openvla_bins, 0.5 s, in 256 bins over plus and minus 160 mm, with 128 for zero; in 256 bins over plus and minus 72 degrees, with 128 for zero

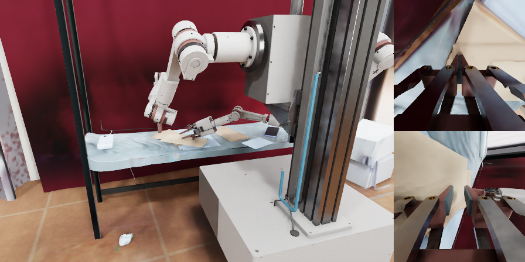R -74 22 1366, -83 30 48, -41 -90 -14, 21. L -220 -5 1482, 0 94 35, 93 13 -35, 0. Camera 530, 0 -94 -34

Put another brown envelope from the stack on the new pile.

182 141 80 133 149 142 74 128 128 128 128 128 128 0
